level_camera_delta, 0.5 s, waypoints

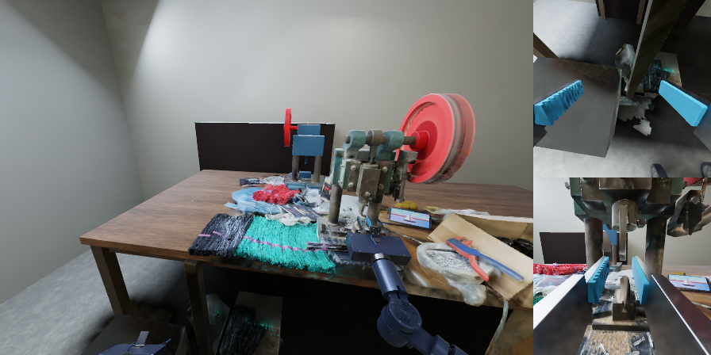R 366 361 595, 14 -24 96, 99 -1 -14, 27. L -396 773 437, 3 69 72, 100 -3 -2, 92. Base. Camera 463, 0 31 95, 100 -1 0

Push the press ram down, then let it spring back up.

R501495494499500501499 L500500500500500500500 B500500500
